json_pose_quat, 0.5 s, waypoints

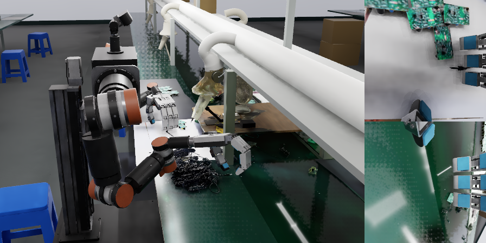R 414 -452 159, 17 -30 -94, -47 81 -34, 52, tips -100 -59 140, -108 -124 141, -83 -143 139, -56 -159 135. L 211 400 31, -4 8 -100, 70 -71 -9, 78, tips -102 55 141, -119 147 144, -94 168 143, -59 171 138. Camera 42 -1768 838, 13 93 -34, 99 -14 0
{"right": {"position": [0.414, -0.452, 0.159], "rotation": [0.046, -0.254, 0.951, -0.169], "gripper": 0.052, "thumb": [-0.100, -0.059, 0.140], "index": [-0.108, -0.124, 0.141], "middle": [-0.083, -0.143, 0.139], "ring": [-0.056, -0.159, 0.135]}, "left": {"position": [0.211, 0.400, 0.031], "rotation": [0.044, -0.925, -0.377, 0.006], "gripper": 0.078, "thumb": [-0.102, 0.055, 0.141], "index": [-0.119, 0.147, 0.144], "middle": [-0.094, 0.168, 0.143], "ring": [-0.059, 0.171, 0.138]}}

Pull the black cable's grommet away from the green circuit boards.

{"right": {"rotation": [0.046, -0.254, 0.951, -0.168], "gripper": 0.054, "index": [-0.107, -0.123, 0.141], "middle": [-0.083, -0.143, 0.138], "ring": [-0.056, -0.158, 0.135]}, "left": {"position": [0.207, 0.401, 0.032], "rotation": [0.046, -0.925, -0.376, 0.008], "gripper": 0.079, "middle": [-0.095, 0.169, 0.143]}}
